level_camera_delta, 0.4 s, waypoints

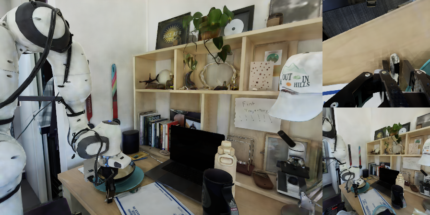R -228 484 637, -7 100 2, -45 -5 89, 28. Camera 498, 0 12 99, 100 -1 0

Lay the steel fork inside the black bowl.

R500498500500500500472
